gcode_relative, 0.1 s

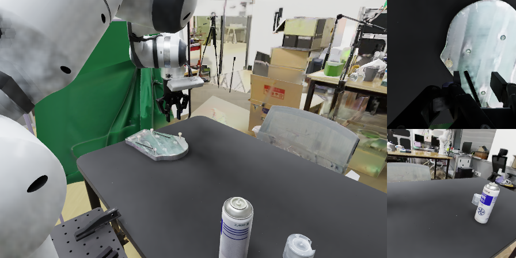R 529 500 129, -1 1 -100, -100 7 1, 44. Camera 79 -248 506, 53 72 -44, 81 -59 0

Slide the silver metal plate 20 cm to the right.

G91 G1 X1.2 Y2.3 Z-1.4 A0.1 B0.0 C0.3 S44.5
